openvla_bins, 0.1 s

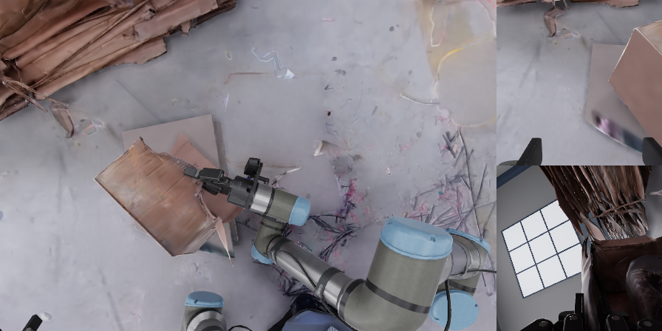R -151 19 798, -94 -34 -4, -18 38 91, 15. L -455 310 612, -2 -44 90, 95 -28 -12, 88. Camera 1110, -10 1 -100

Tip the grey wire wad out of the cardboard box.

128 128 129 120 120 130 0 128 128 128 128 128 128 255
